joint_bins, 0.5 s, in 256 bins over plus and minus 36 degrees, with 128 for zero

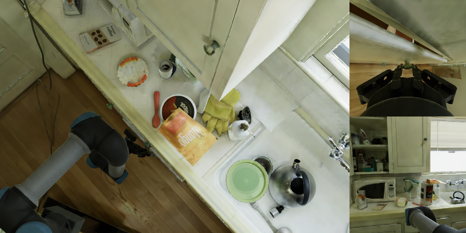R joints -196 16 88 -221 -132 -12, 454 -159 -458, 14 -73 -67, -29 -68 68, 28. Camera 367 -368 1535, 16 7 -98, 41 -91 0

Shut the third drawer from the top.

129 128 128 127 127 127 150
